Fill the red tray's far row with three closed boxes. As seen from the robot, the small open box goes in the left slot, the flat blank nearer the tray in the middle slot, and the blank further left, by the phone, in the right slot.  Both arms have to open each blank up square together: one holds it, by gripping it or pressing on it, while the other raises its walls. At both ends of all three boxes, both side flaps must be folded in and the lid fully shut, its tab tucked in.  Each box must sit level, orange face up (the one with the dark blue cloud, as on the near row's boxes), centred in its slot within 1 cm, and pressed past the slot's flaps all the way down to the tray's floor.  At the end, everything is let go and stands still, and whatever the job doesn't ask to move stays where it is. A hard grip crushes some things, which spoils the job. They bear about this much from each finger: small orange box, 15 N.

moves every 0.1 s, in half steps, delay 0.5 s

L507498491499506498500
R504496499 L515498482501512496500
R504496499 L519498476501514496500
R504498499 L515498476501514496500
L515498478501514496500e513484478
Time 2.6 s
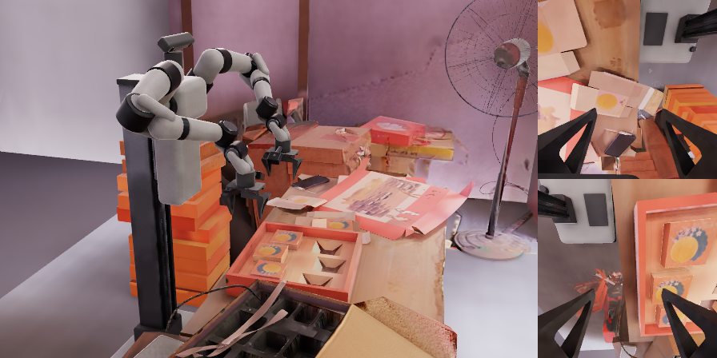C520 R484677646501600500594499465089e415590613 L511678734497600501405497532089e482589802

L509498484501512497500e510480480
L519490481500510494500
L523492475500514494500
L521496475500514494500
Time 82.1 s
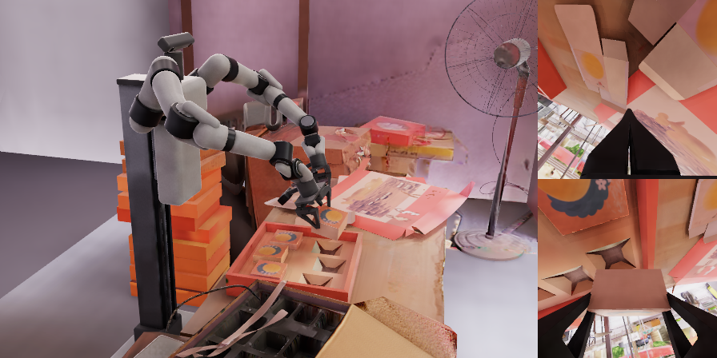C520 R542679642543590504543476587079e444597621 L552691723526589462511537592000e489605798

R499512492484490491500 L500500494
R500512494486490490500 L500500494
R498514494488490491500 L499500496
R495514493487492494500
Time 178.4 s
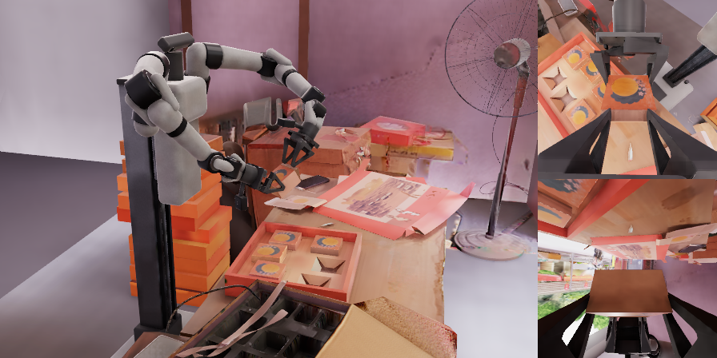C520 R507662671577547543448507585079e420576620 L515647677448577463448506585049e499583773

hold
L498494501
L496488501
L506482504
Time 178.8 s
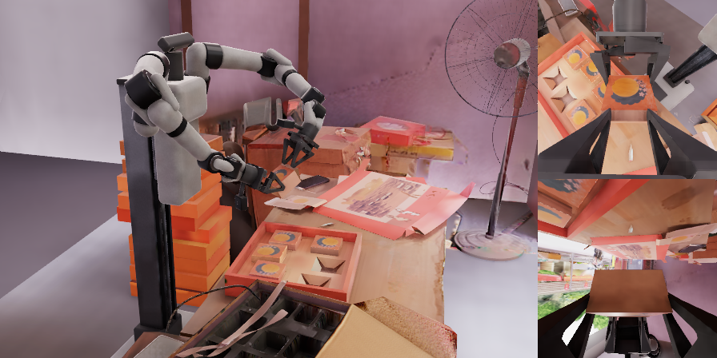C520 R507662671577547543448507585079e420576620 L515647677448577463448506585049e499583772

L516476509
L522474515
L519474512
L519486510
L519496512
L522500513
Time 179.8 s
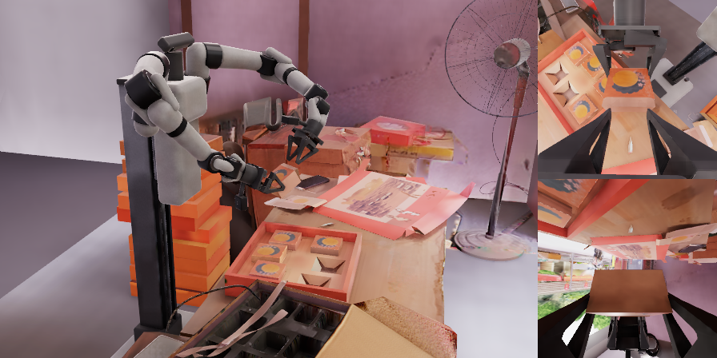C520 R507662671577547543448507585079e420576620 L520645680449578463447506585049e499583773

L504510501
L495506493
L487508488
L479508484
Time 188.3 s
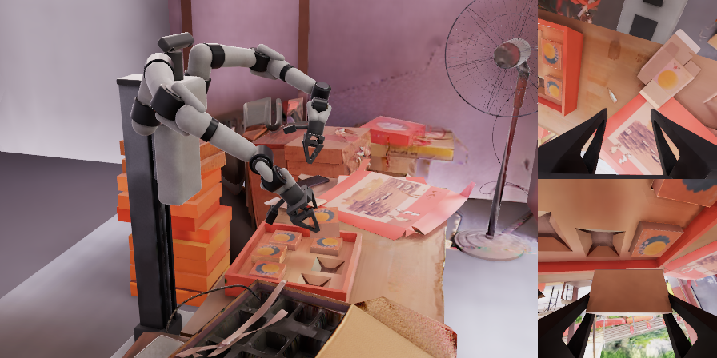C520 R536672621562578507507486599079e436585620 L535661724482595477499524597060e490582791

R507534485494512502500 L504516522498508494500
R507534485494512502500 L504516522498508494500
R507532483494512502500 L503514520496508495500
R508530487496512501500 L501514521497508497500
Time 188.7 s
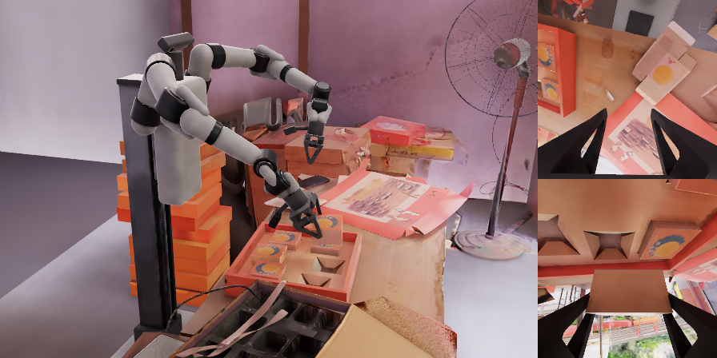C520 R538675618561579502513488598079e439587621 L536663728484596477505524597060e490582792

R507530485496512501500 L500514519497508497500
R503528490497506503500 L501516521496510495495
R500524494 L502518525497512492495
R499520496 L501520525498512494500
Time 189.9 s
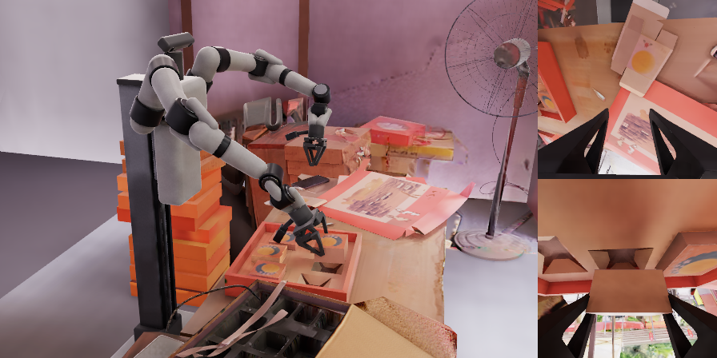C520 R541688614558581490525495597079e445595622 L540670741492596475528526592056e488587797

R499504498 L498518518497510497500
L495522517497510497500
L497524516496510495500
L498526518496510495500
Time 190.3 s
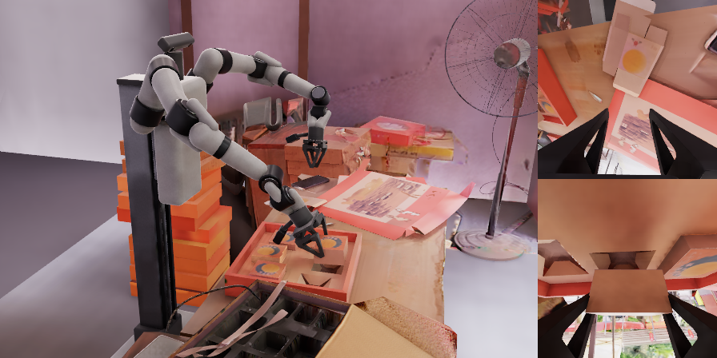C520 R541689614558581489525495597079e445595622 L541673745495596474536526589056e487590799

L496526518496512495500
L498526518495512493500
L498520511496510495500
L494524506497510497495e493522511
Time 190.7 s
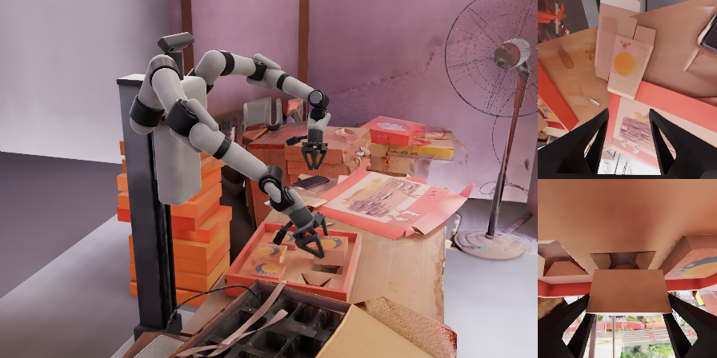C520 R541689613558581489525495597079e445596622 L541676749496596473544526586056e486592801

L496524499496512495495e493524511
L487534500497512497500
L482534504497510497500
L487526500497510497500
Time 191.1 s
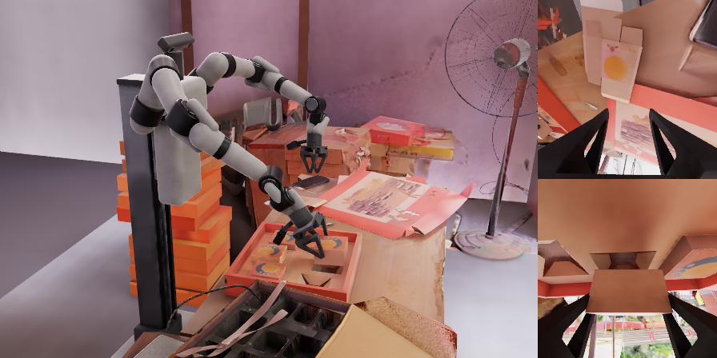C520 R541689613558581489525495597079e445596622 L541681753498596472552525582056e485594803

L488524502497510499500
L489522498497510499500
L485522495498506501500
L485520493
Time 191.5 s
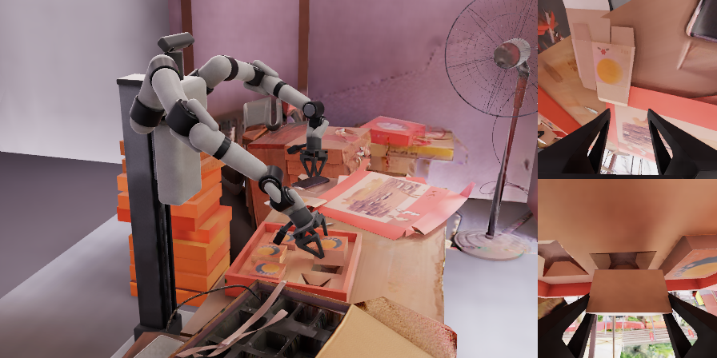C520 R541689613558581489525495597079e445596622 L542685754500595470558524578051e484598804

L488518491
L490516491
L491516493
L490516495
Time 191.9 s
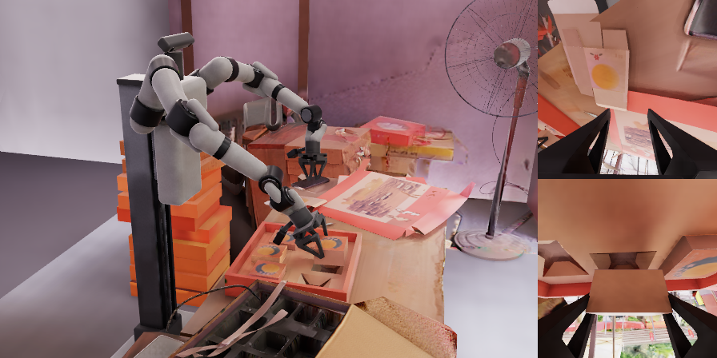C520 R541689613558581489525495597079e445596622 L541688755502595470563522575051e483599805

L490518495
L491516493
L491516493e498518505
L491516493e496518506
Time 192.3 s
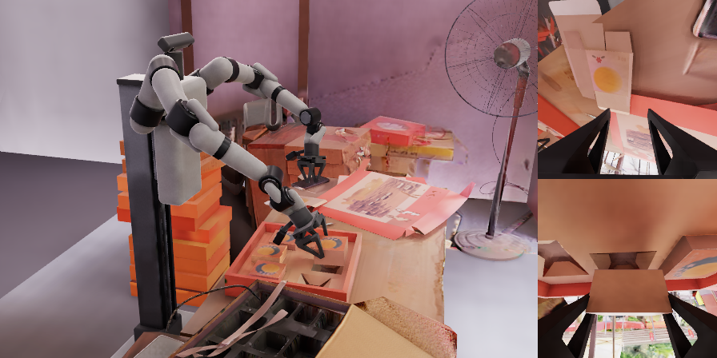C520 R541689613558581489525495597079e445596622 L540690753501595469563524574051e484600804

L489518498
L489516500
L492514496
L492514496
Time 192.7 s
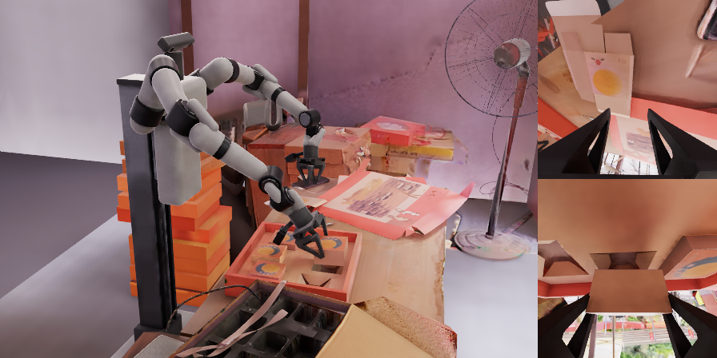C520 R541689613558581489525495597079e445596622 L539692753501595469563524574051e484601804

L494512496
L495508498
L496506499
L496506501
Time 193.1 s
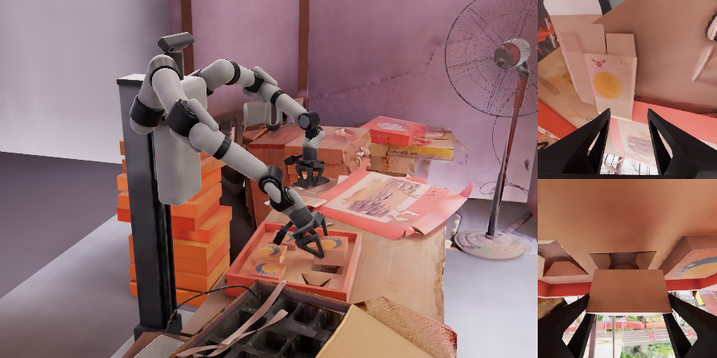C520 R541689613558581489525495597079e445596622 L538694752500595469563524574051e483604805

L496506499
L496506499
L497504499
hold
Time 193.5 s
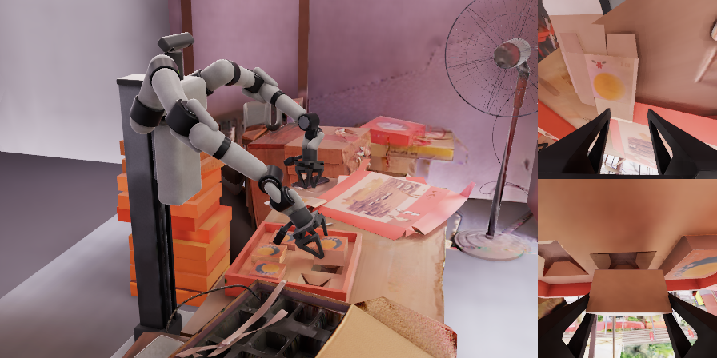C520 R541689613558581489525495597079e445596622 L538695751500595469563524574051e483604805

hold
hold
R494508496499502498500
R487516494
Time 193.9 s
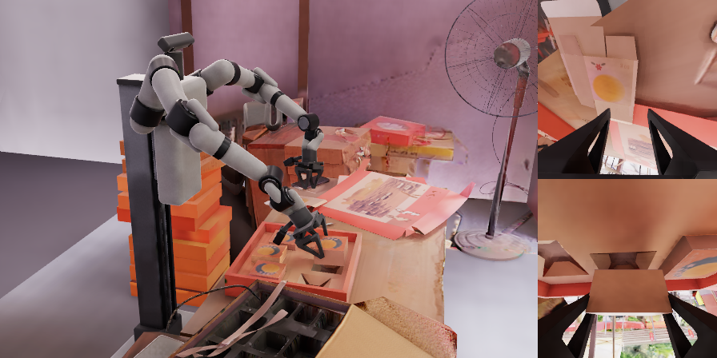C520 R541689613558581489525495597079e445596622 L538696752500595469563524574051e483604805

R486524497
R487528498
R489522500
R490518495
R486512497
R481510494
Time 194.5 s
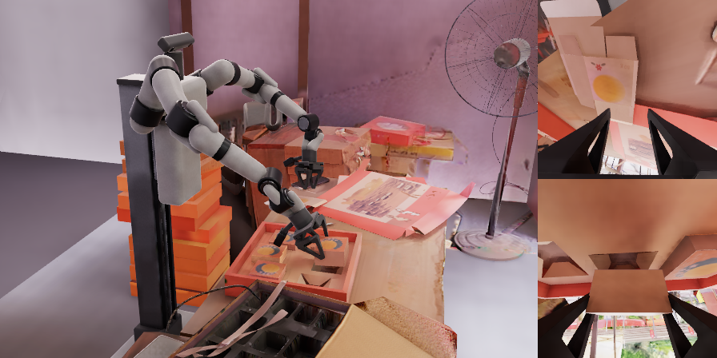C520 R541690613559580489526494596079e445597622 L538696752500595469563524573051e483605805

R479506495
R476508494
R481512494498500507500
R485516495497500514500
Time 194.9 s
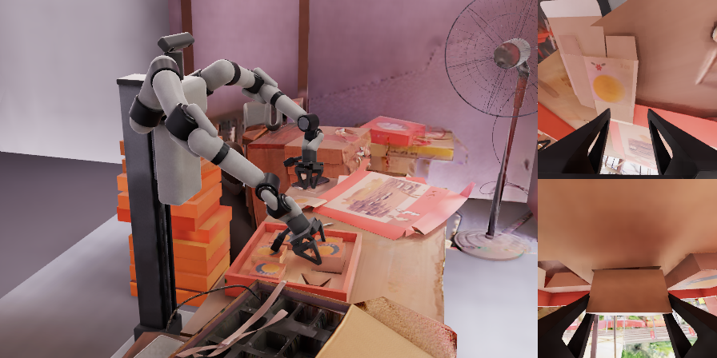C520 R539694613559580489526495596079e444598622 L538696752500595469563524573051e483605805

R491518499496500518500
R498516501495502517500
R503510501495502510500
R510502503
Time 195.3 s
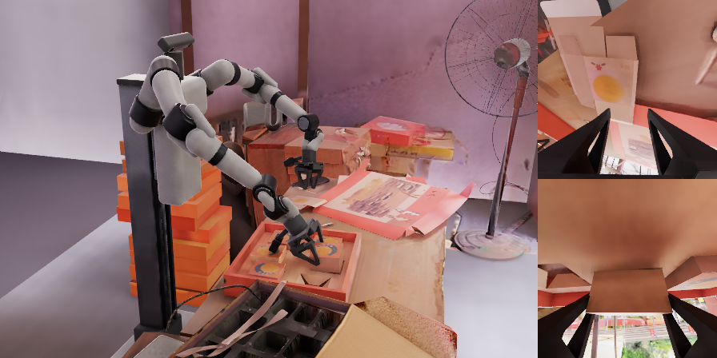C520 R538694612560579489526494596079e443598622 L538696752500595469564524573051e483605805

R513498500
R514496497
R510498498
R506498500
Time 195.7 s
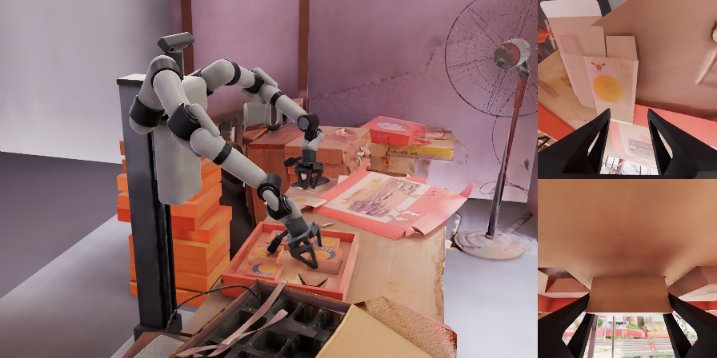C520 R536697612552585487526499597079e446599623 L538696752500595469564524573051e483605805

R504496501
R503496501
R503498501
R502496499
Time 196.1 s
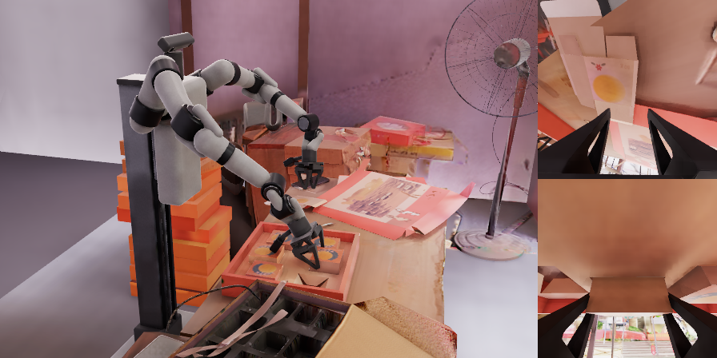C520 R538698612551585486526500597079e448599624 L538696752500595469564524573051e483605805

R502496499
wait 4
R500500500500500500514
R500500500500500500507
hold
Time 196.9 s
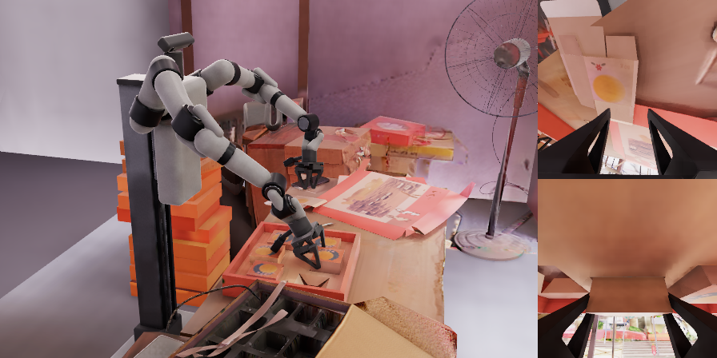C520 R538698612551585486527500596079e448600624 L538696752500595469564524573051e483605805

hold
hold
hold
R502476499
R506452498
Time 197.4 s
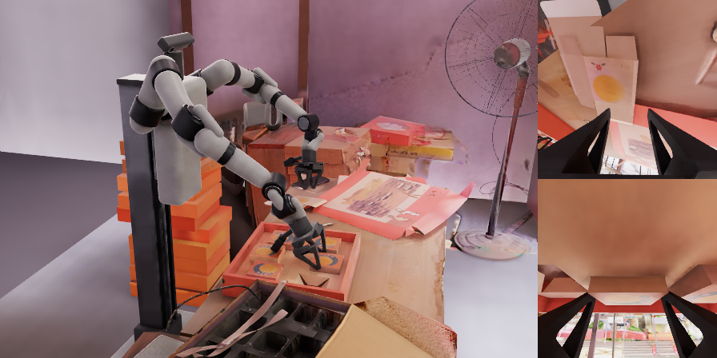C520 R538697612551585486527500596087e448600624 L538696752500595469564524573051e483605805

R520436491500500500500
R531438485
R521466488502502499495
R509488501502500499495
R500502506503498501495
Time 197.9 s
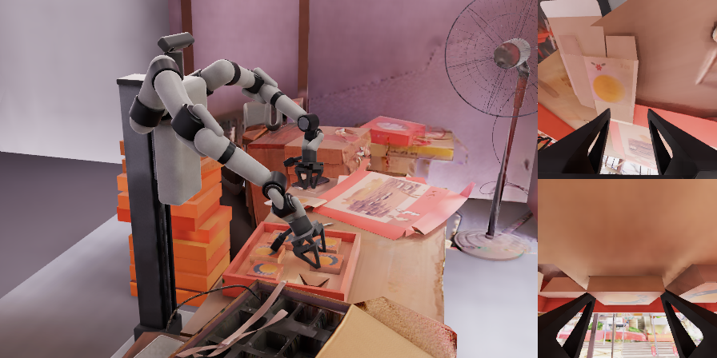C520 R539696613550586487526500597087e448599624 L538696752500595469564524573051e483605805

R499504504503498501495
R499504504503500501495
R499502503502500499495
R498502501500500500495
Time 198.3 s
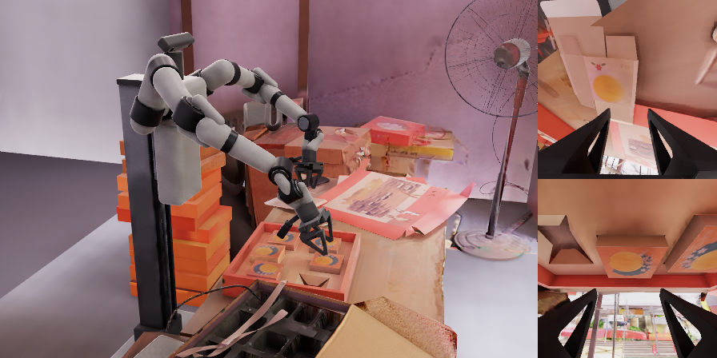C520 R543686610550585485527501596083e449594625 L538696752500595469564524573051e483605805

R498502501500500500495
R500502500500500500495
R500500500500500500495
R499500503500500500495
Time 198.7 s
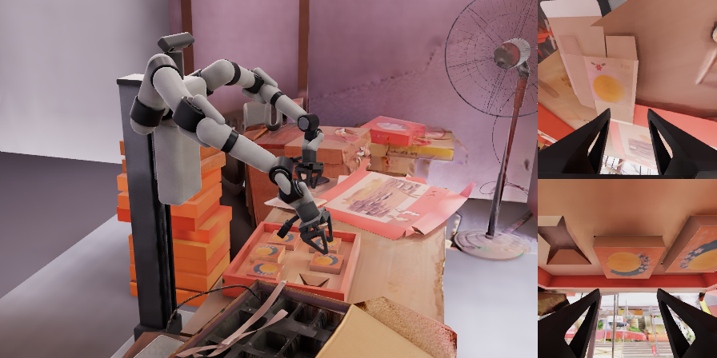C520 R543686611550586486527500596076e449594625 L538696752500595469564524573051e483605805

R500500500500500500495
R499502498500500500495
R497502499
R498500501
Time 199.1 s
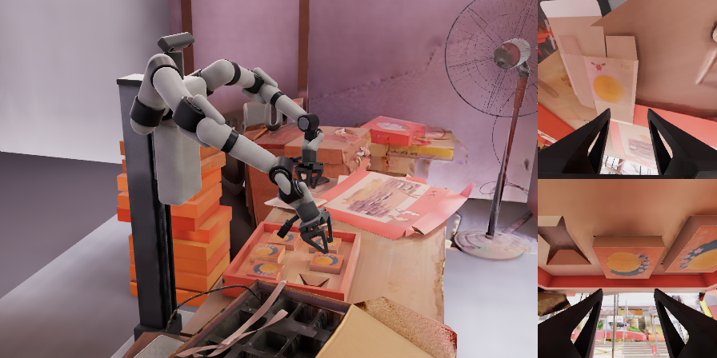C520 R543686611550586486527500596068e449594625 L538696752500595469564524573051e483605805

hold
hold
R500512500
R501522502
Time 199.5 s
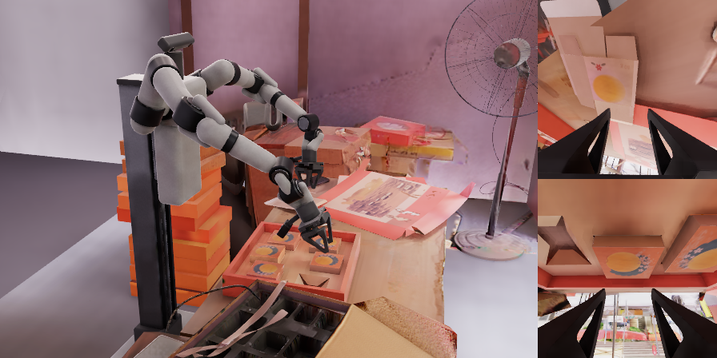C520 R543686611550585486527500596061e449594625 L538696752500595469564524573051e483605805

R498530501
R499530503
R501518502
R503514501
R504510499
R502512499
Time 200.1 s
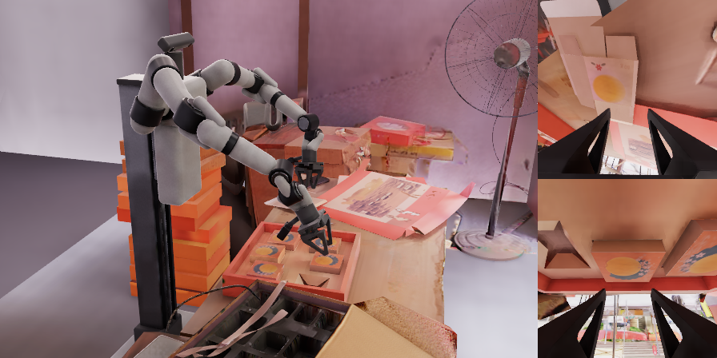C520 R542688611550586487527499596060e449595625 L538696752500595469564524573051e483605805

R503508501
R502506499
R502508499
R502510499
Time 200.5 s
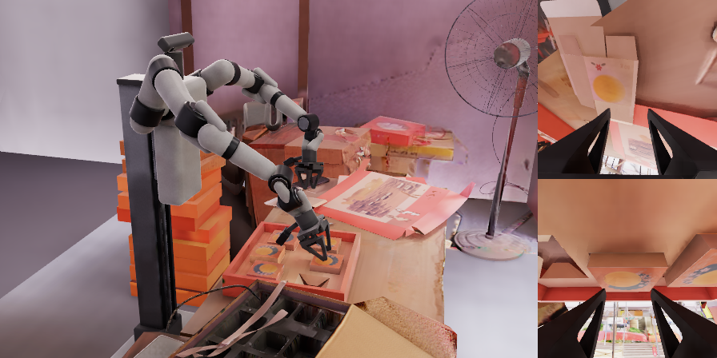C520 R542692612550586487527499596060e450598626 L538696752500595469564524573051e483605805

R503510501
R503508501
R501508502
R501508502
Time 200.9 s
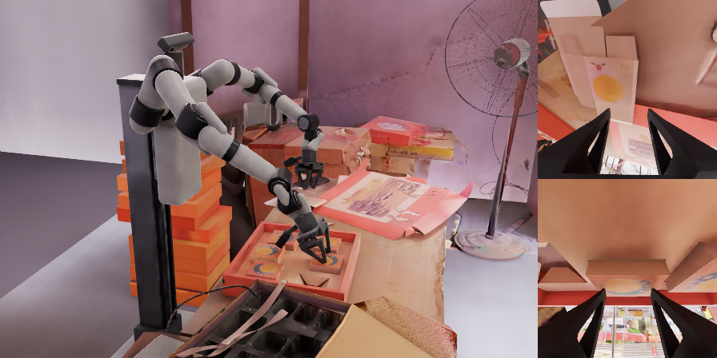C520 R542694612549586487527499596060e451599626 L538696752500595469564524573051e483605805

R501508502
R501508502
R498508501
R498506501
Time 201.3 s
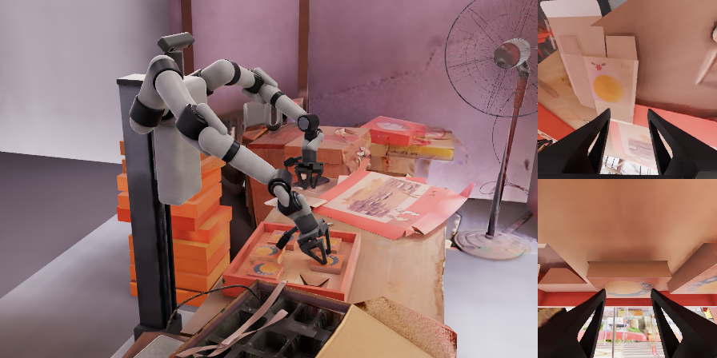C520 R542695611550586487527500596060e451599626 L538696752500595469564524573051e483605805

R498506501
R496506501
R497506503
R499506503
R498506501
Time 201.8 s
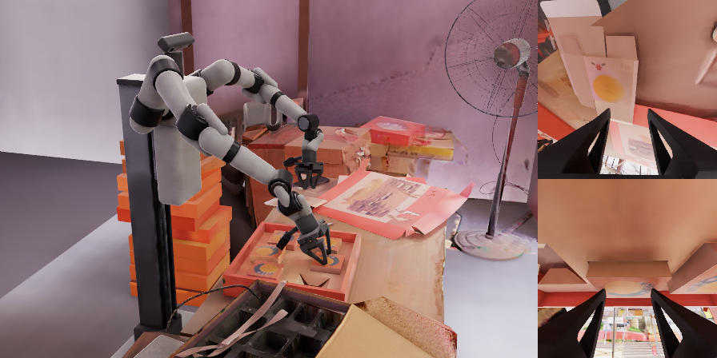C520 R542695611550585486527500596060e450599626 L538696752500595469564524573051e483605805

R498506501
R490468508
R482430515
R465414538505504502495
R456414550511508502495
R455446559512508504495
R461466550510508505495
R466472548510506503495
R479476529504504501500
R484480531504506501495
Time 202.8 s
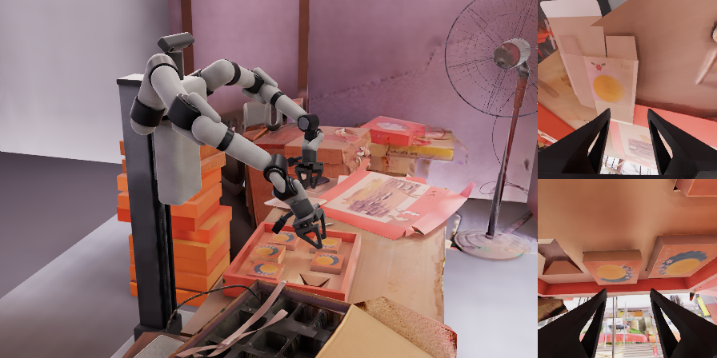C520 R538684620549587491527494596057e445591623 L538696752500595469564524573051e483605805

R476484545508506504495
R472484563510504505495
R483484536505504502500
R485486535505504502495
